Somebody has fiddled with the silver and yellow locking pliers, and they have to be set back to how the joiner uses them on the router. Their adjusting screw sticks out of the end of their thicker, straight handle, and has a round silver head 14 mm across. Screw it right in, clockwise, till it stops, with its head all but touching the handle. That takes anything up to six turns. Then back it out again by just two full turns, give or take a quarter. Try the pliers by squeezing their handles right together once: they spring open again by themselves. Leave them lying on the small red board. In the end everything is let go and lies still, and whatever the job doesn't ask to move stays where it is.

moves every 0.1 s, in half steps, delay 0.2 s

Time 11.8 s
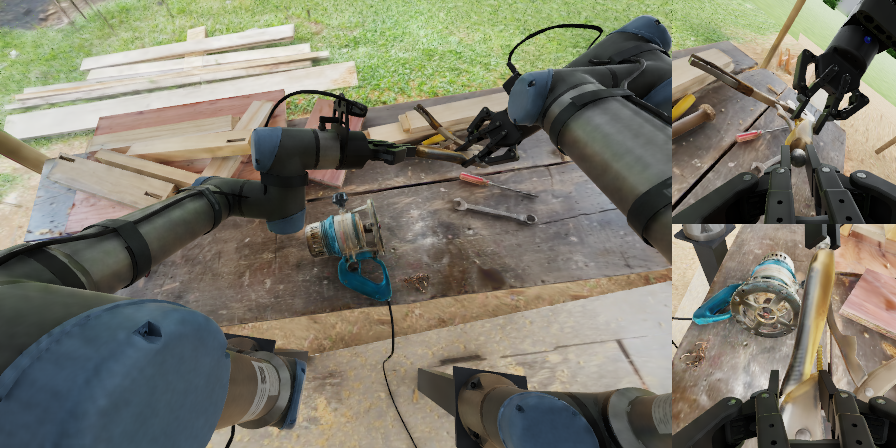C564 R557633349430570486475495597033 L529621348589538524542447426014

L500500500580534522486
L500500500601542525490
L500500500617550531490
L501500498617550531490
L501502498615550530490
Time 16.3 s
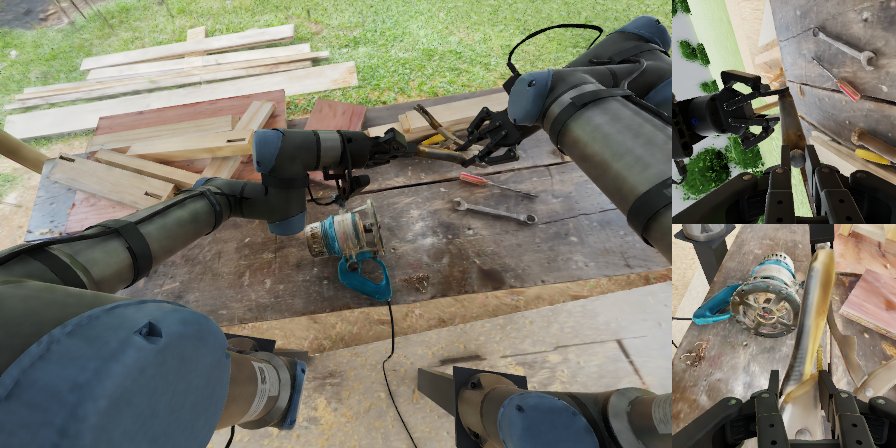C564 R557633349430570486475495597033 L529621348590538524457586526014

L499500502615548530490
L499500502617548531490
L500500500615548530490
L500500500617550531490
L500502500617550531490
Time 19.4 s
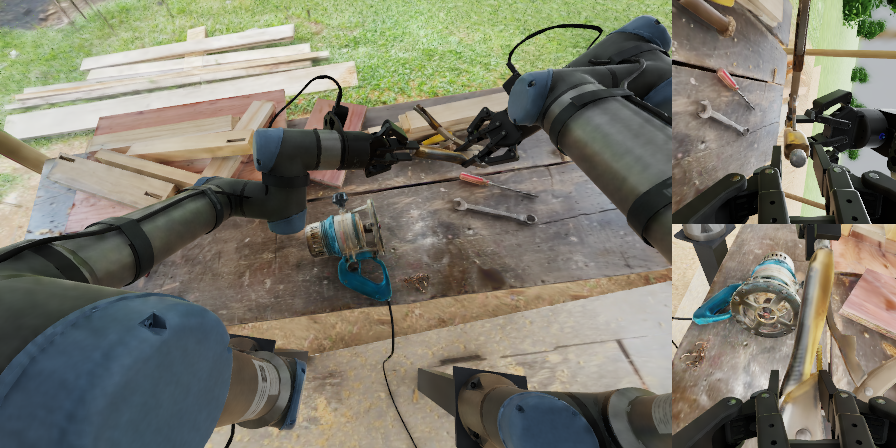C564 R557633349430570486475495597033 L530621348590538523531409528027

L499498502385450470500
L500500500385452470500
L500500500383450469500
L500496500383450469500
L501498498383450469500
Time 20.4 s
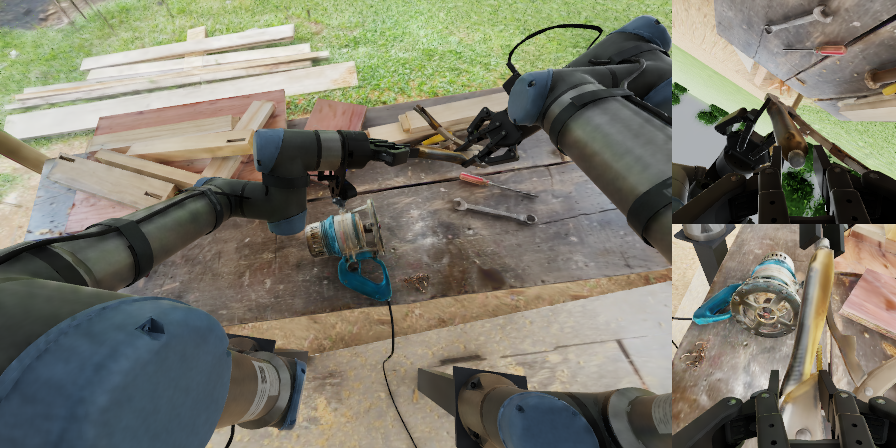C564 R557633349430570486475495597033 L530621348590538523457558569027

L499498502385450470500
L500500500385452470500
L500500500383452469500
L500496500383450469500
L500498500383450469500
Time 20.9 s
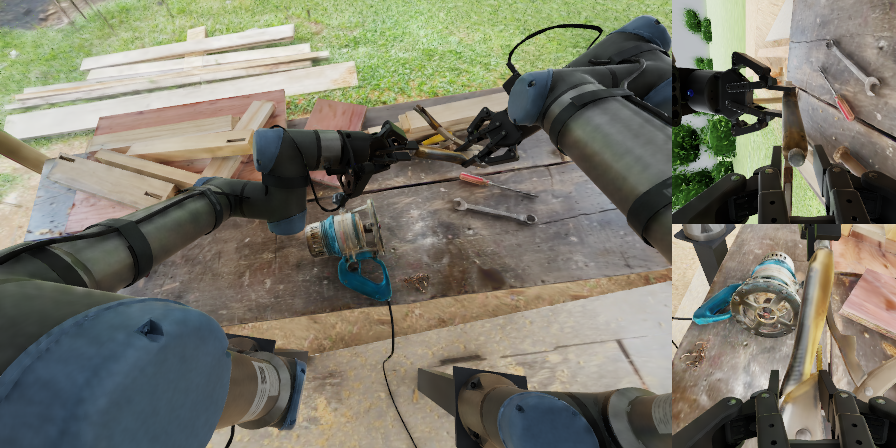C564 R557633349430570486475495597033 L529622348590538523467592477027

L500498500385450470500
L500498500385452470500
L500500500383452469500
L500498500383452469500
L499498502383450469500
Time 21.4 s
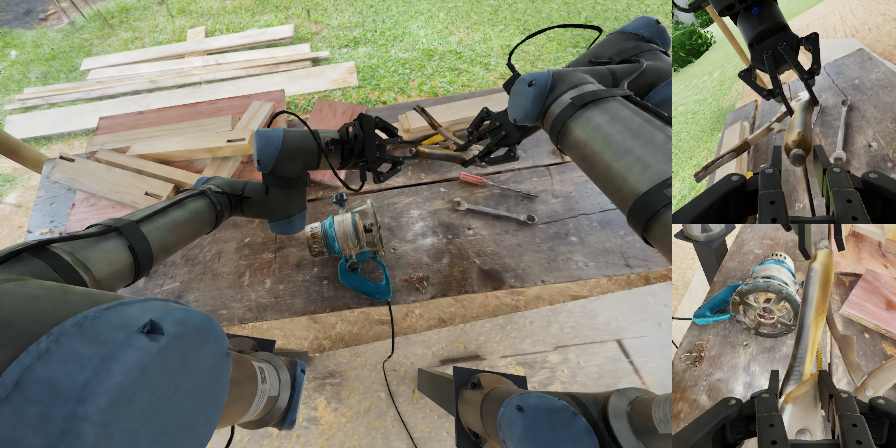C564 R557633349430570486475495597033 L530621348590538523509536407027

L499500502385450470500
L499498502385450470500
L499500502385450470500
L500500500383450469500
L500500500383450469500
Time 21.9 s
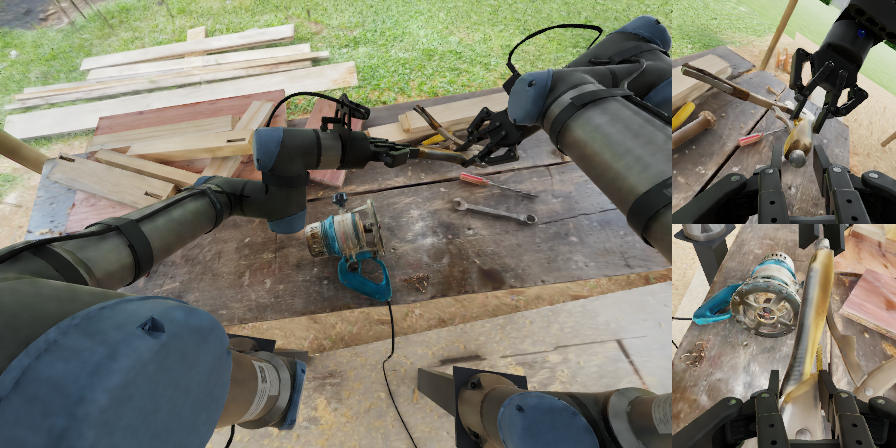C564 R557633349430570486475495597033 L530621348590538523542445428027

L500500500383452469500
L499500502385452470500
L499500502383452469500
L499500502385450470500
L499498502383450469500
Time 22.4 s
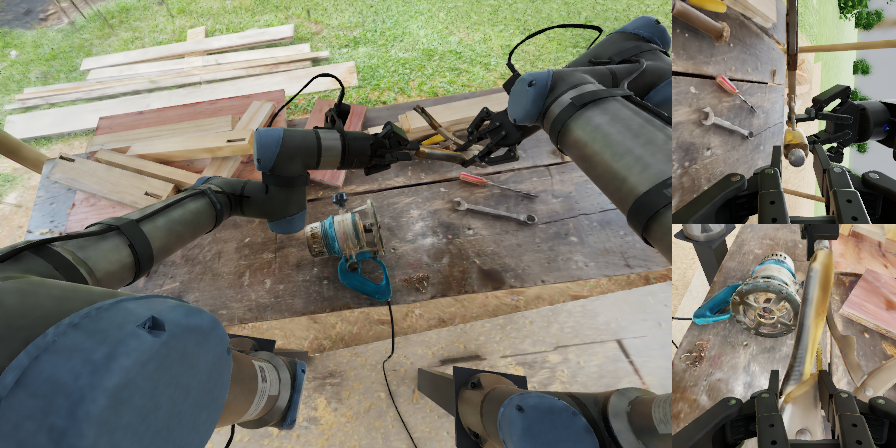C564 R557633349430570486475495597033 L530621348590538523534408519027

L498500499385450470500
L498498499405460474500
L498500499426468480500
L500498500464484491500
L500500500484494497500
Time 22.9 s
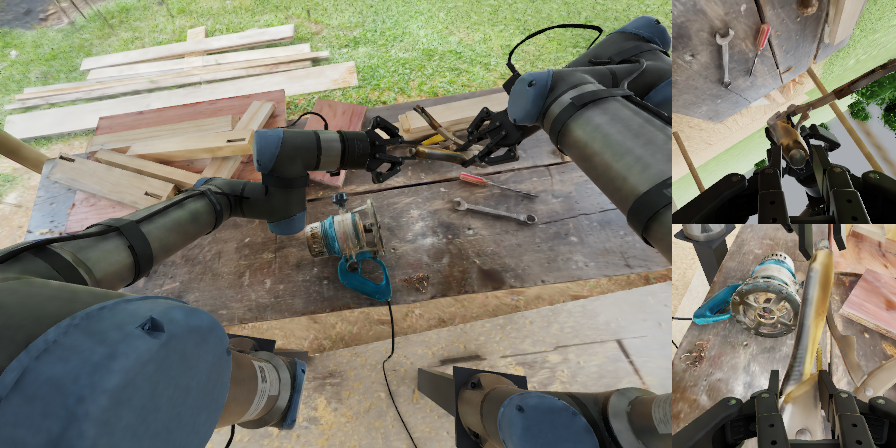C564 R557633349430570486475495597033 L530621348590538524496454589027

hold
hold
hold
hold
hold
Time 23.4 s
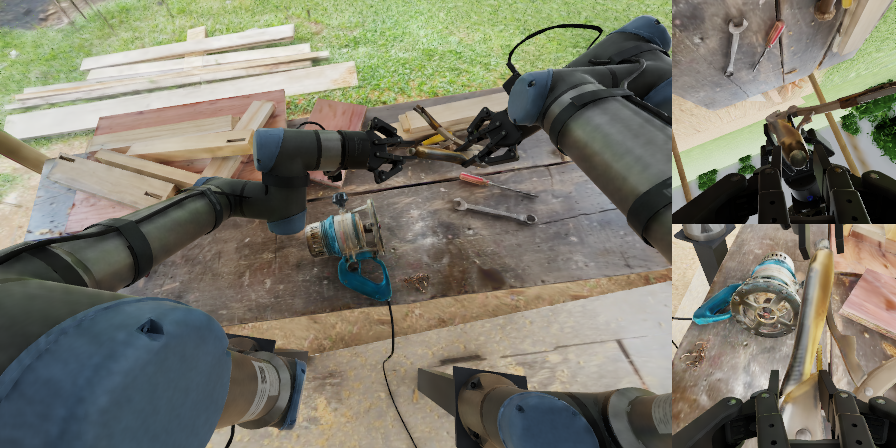C564 R557633349430570486475495597033 L530622348589538523491465593027

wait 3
L500500500498498499473
L500500500498498499473
L500502500519508505475
L500504500542518511487
L500504500579534521487
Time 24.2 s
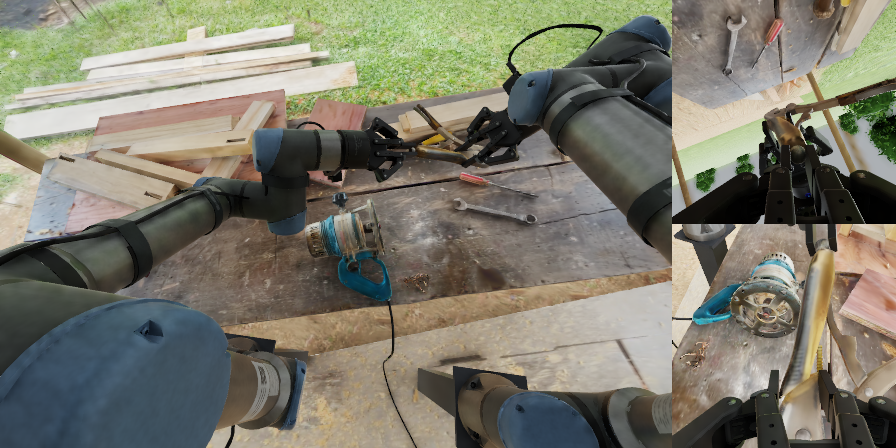C564 R557633349430570486475495597033 L530621348589538524491463592014

L502502501601542525487
L500502500615548530490
L500502503615548530490
L499500502617548531490
L500500503617548531490
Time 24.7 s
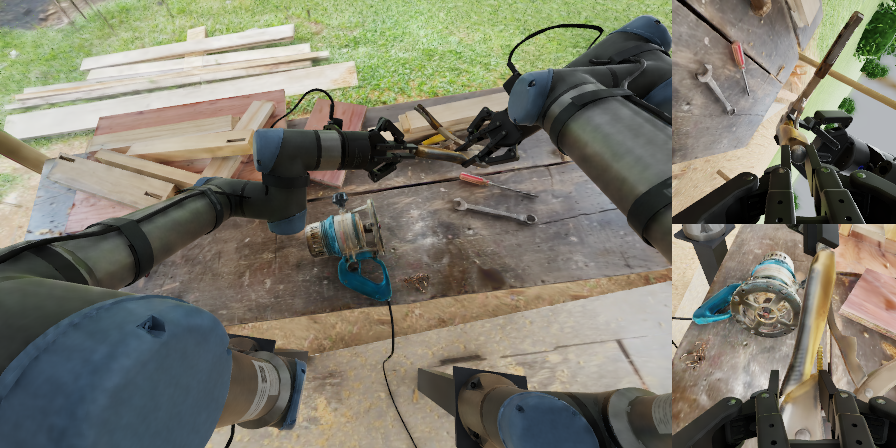C564 R558633349430570486475495597033 L530621348590538523523415547014

L499500502617548531490
L502500501615548530490
L500500500617550531490
L500500500615548530490
L500500500617550531490
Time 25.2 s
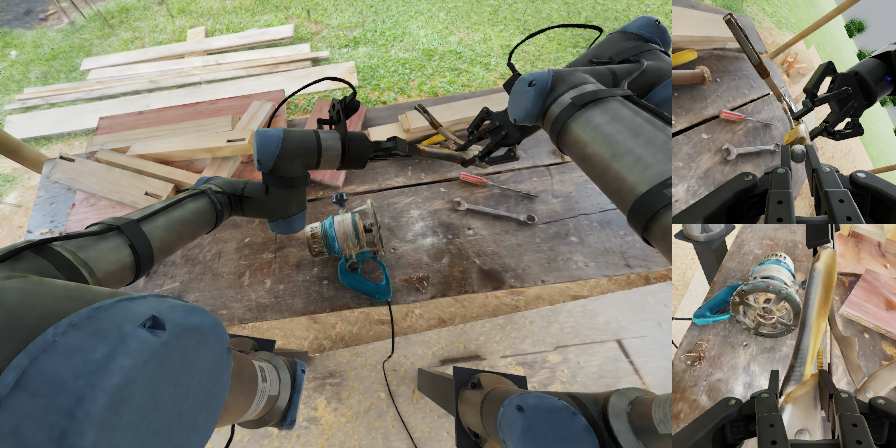C564 R557633349430570486475495597033 L530621348590538524545425451014

L500498500615548530490
L500500500617550531490
L501500498615548530490
L501500498617550531490
L501500498615548530490
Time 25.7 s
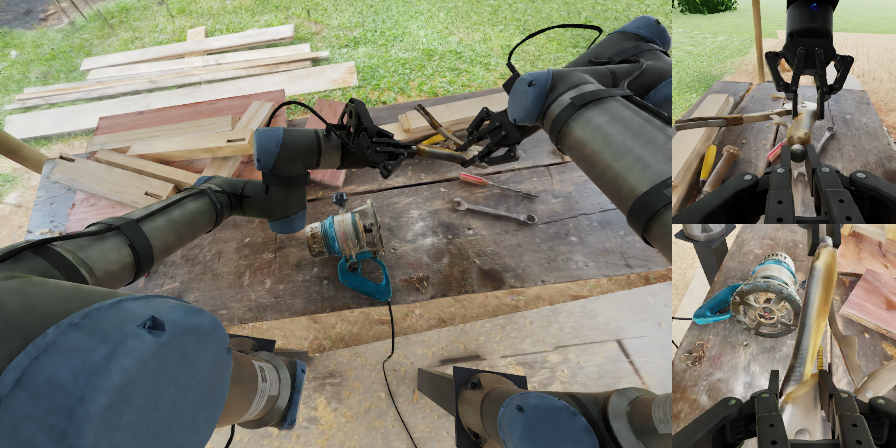C564 R557633349430570486475495597033 L529621348590538524522508403014

L501500498615550530490
L503500497615550530490
L503500497615550530490
L503500497615548530490
L503500497615548530490
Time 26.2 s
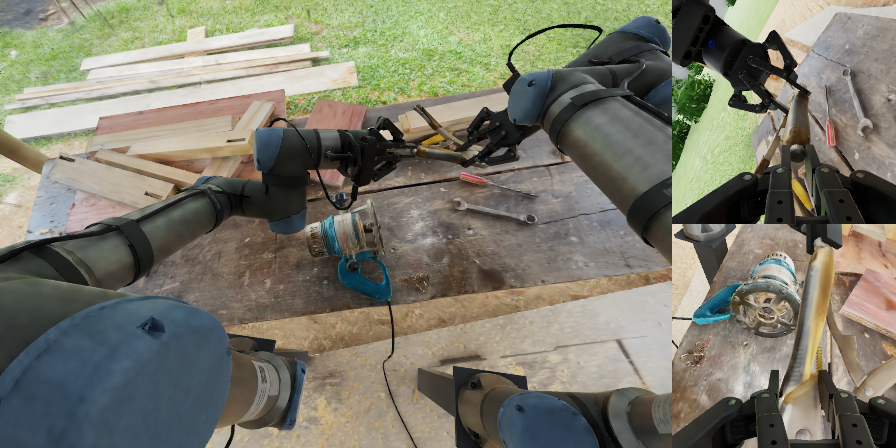C564 R557633349430570486475495597033 L530621348590538523478583449014

L503502497617550531490
L501502498617550531490
L501502498615550530490
L501500498615548530490
L501502498615548530490
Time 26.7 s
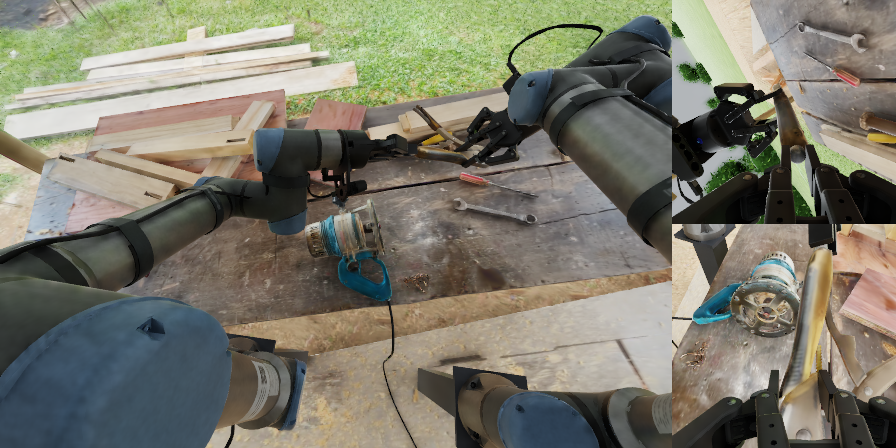C564 R558633349430570486475495597033 L530621348590538523455577545014

L498502499615548530490
L500504500614548531490
L500504500614548531490
L500502500617548531490
L500500500617550531490
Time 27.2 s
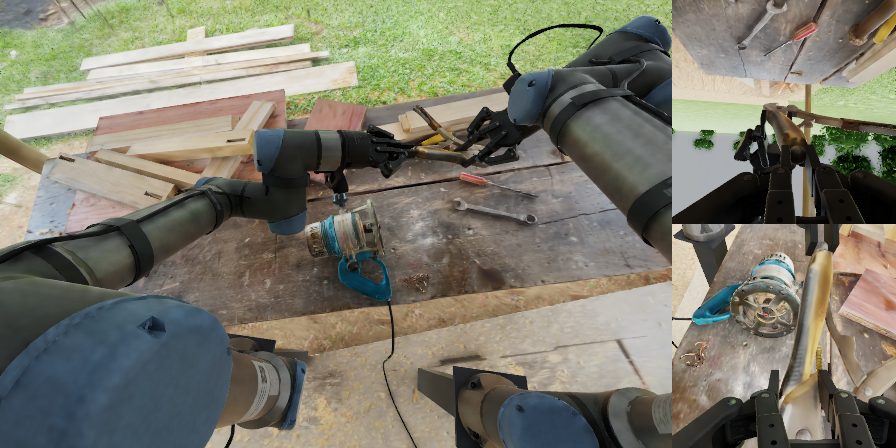C564 R557633349430570486476495597033 L530621348590538523476497597014

L500500500617550531490
L499500502615548530490
L499498502617548528490
L499500502617548531490
L499502502617548531490
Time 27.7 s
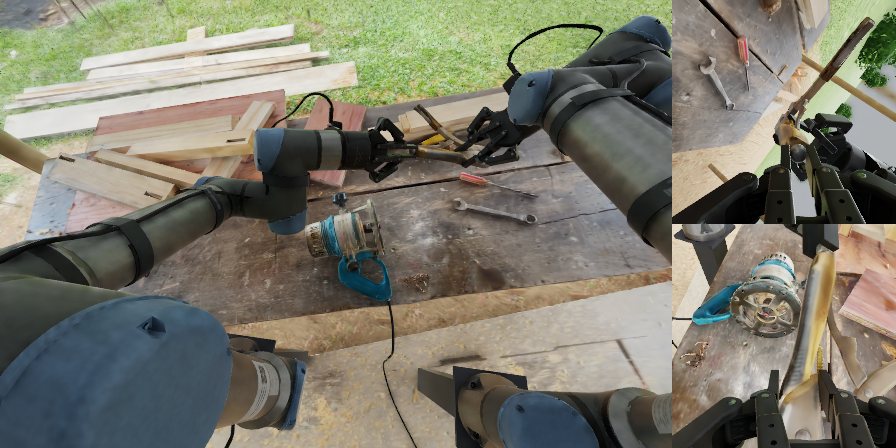C564 R557633349430570486475495597033 L530621348590538523520419555014

L500502503617548531490
L502498501615550530490
L502500501596540524490
L500500500573532518490
L501498498536516509490
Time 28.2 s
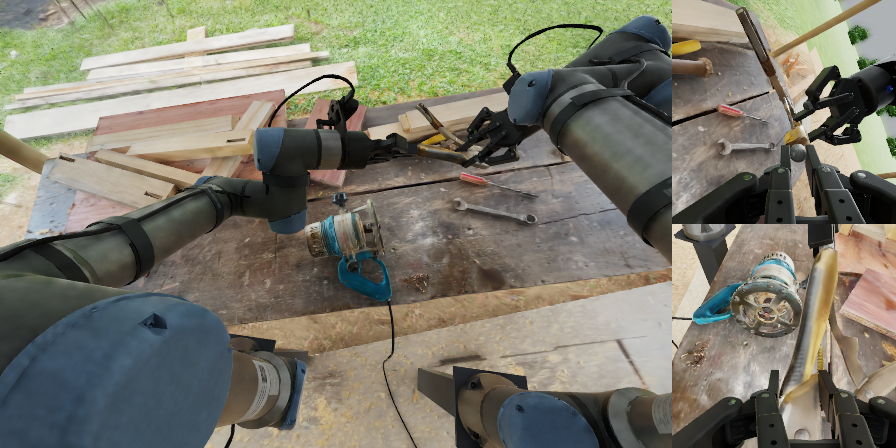C564 R558633349430570486475495597033 L530622348589538523544420461014

L501500498515506504490
hold
hold
hold
hold
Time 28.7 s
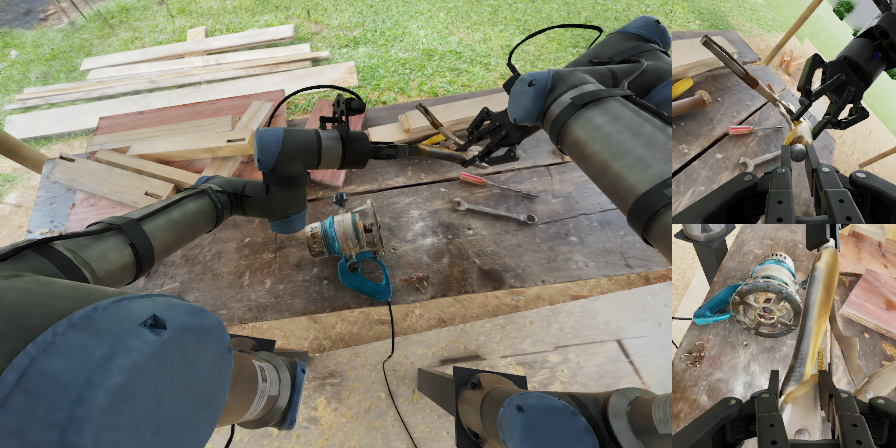C564 R557633349430570486475495597033 L530621348589538524544435438014

L501500498478492495490
L501500498458482489490
L501500498420466478490
L501496498399458472490
L501498498383452469490
L501498498383452469490
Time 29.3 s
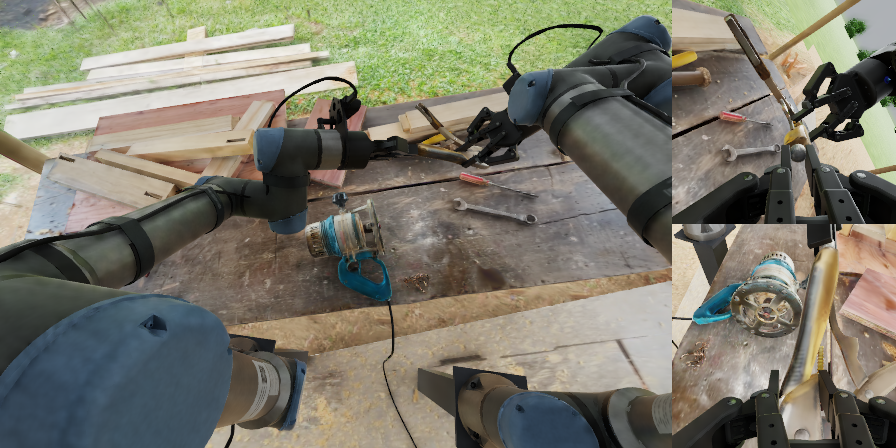C564 R557633349430570486475495597033 L530621348589538524544416469014

L502496501383450469490
L502496501383450469490
L502496501383452469490
L502496501383452469490
L500496503383452469490
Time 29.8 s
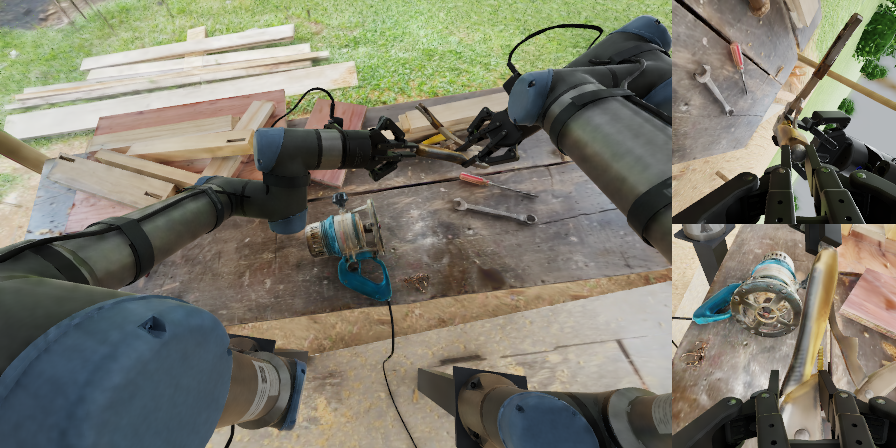C564 R558633349430570486475495597033 L530621348589538524515424564014

L499496502383452469490
L499498502385452470490
L499498502383450469490
L500498503383450469490
L500498503383450469490
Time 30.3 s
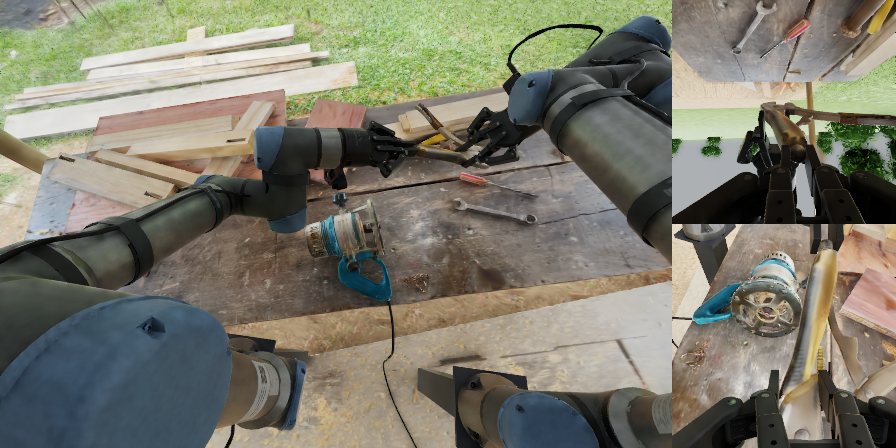C564 R558633349430570486475495597033 L530621349590538523472507596014

L499502502385452470490
L499502502383452469490
L498502499383452469490
L498502499383452469490
L498502499383452469490
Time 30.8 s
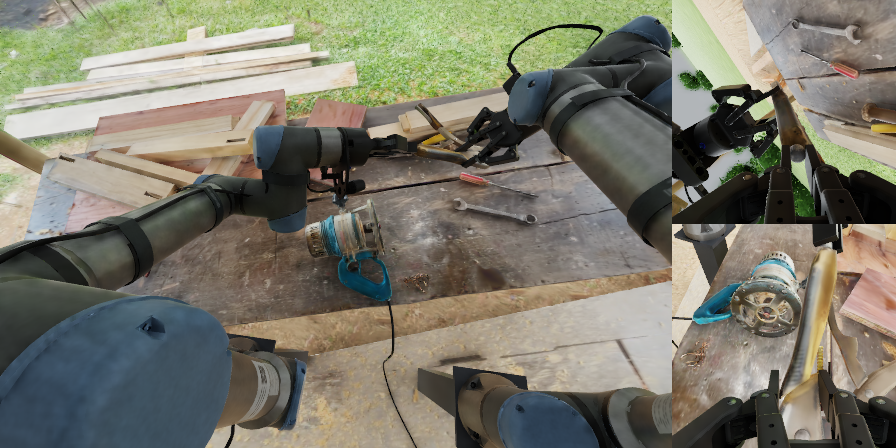C564 R558633349430570486475495597033 L530621349589538524456583534014

L498502499383450469490
L498502499383450469490
L500502497385450470490
L500502497383452469490
L500502497383450469490
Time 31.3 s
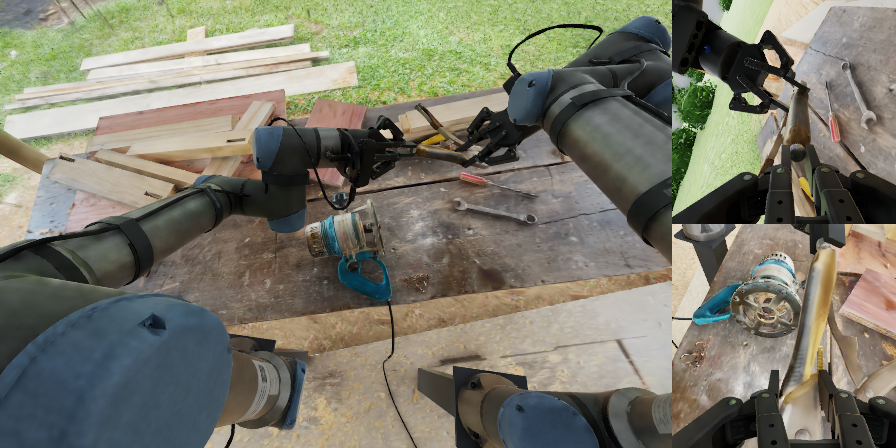C564 R557633349430570486475495597033 L529621349590538523483578439014

L501502496383450469490
L501502496383450469490
L501502496383452469490
L501500496383452469490
L500500497383452469490
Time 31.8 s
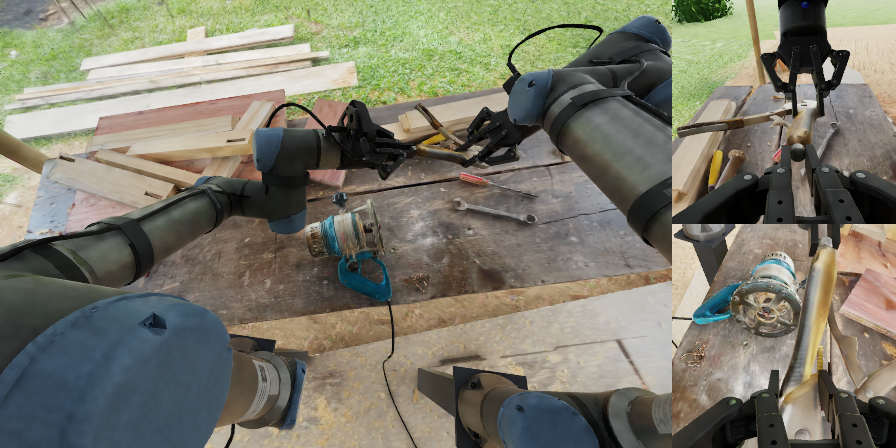C564 R558633349430570486475495597033 L529622348590538524527497404014

L501498498383450469490
L501498498383450469490
L501496498385450470490
L501498498385452470490
L501496498383452469490
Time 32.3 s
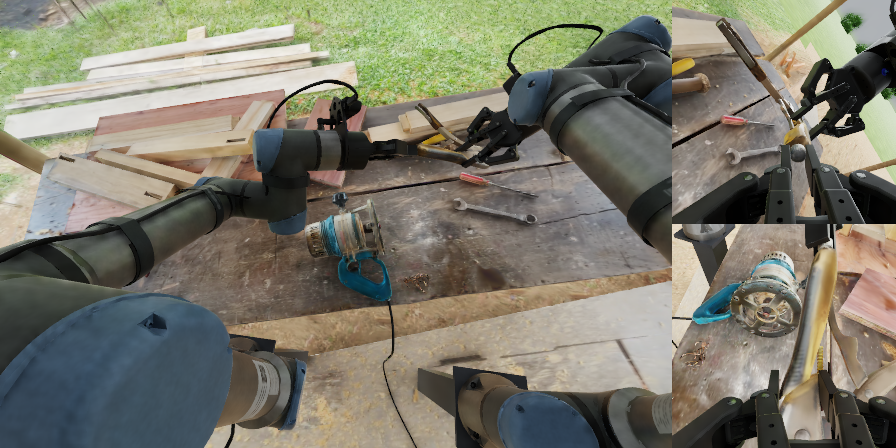C564 R558633349430570486475495597033 L530621348590537524544419462014

L501496498383452469490
L500496500383452469490
L502496501383452469490
L500496503383450469490
L500496503383450469490
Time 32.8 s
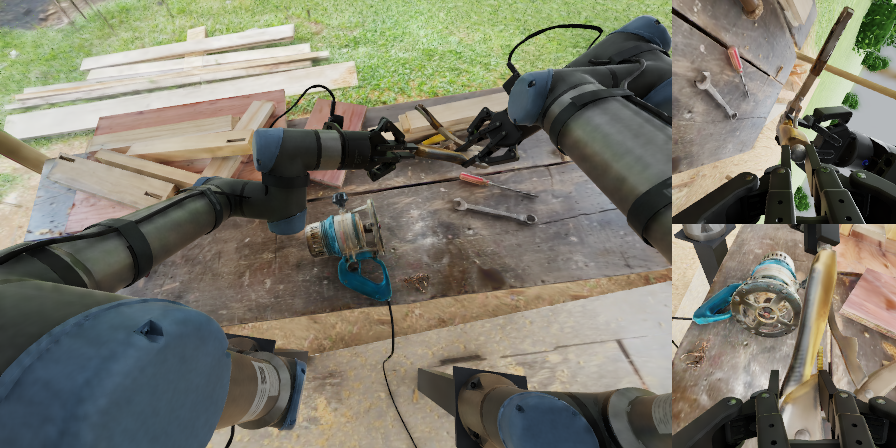C564 R558633349430570486475495597033 L530621348590538524519420557014

L500496503383450469490
L500498503383452469490
L500498503383452469490
L499498502383452469490
L499500502383450469490
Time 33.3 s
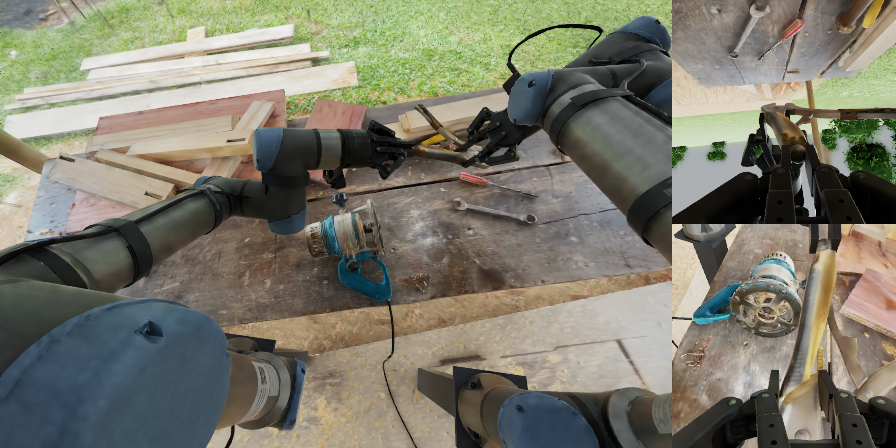C564 R558633349430570486475495597033 L530621349589538524474500597014

L499500502383452469490
L499500502385452470490
L499502502383452469490
L499502502383450469490
L498502499383450469490
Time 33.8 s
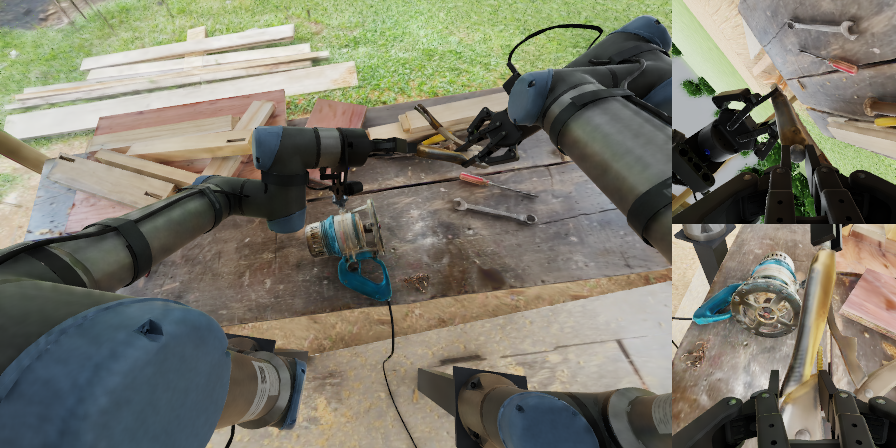C564 R558633349430570486475495597033 L529621349589538523455579541014

L498504499383450469490
L498504499383452469490
L498504499383452469490
L500502497383452469490
L500502497383450469490
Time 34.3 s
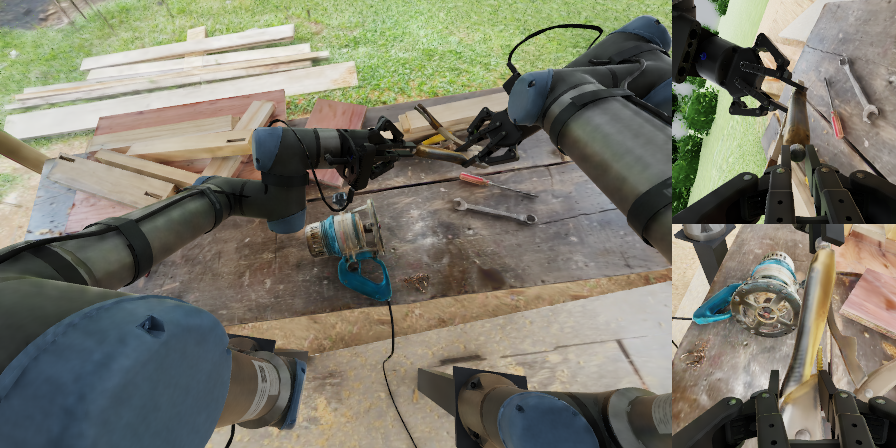C564 R558633349430570486475495597033 L529621349590538523480581446014

L500502497383450469490
L500502497385450470490
L500502497383452469490
L501502496383452469490
L500500497404460476490
